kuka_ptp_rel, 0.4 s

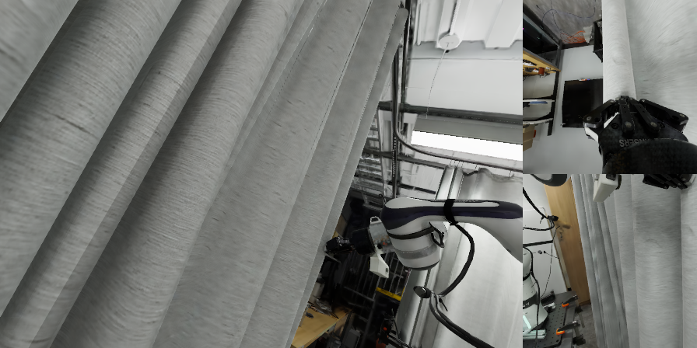R joints 42 -33 -73 -121 10 159 -49, 560 -378 502, 83 -1 -55, 1 100 0, 4. Camera 200 439 474, 66 -72 20, -73 -55 41

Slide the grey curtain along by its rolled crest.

PTP_REL {A1 10.18, A2 -1.36, A3 -11.14, A4 8.75, A5 -0.72, A6 -3.82, A7 -2.24}
GRIP(0.0)
